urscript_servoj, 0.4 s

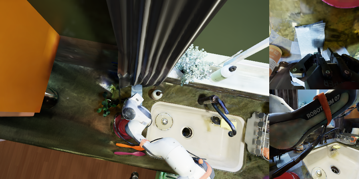R joints 43 53 11 -71 -30 136 56, 551 611 36, 34 7 -94, -20 98 0, 27. Camera 435 559 1249, 15 4 -99, 25 -97 0
servoj([0.7538, 0.9181, 0.1884, -1.2308, -0.5317, 2.3670, 0.9753])
rq_move(176)

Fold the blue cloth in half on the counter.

servoj([0.7236, 0.6639, 0.2364, -1.4422, -0.5025, 2.3085, 0.9731])
rq_move(174)
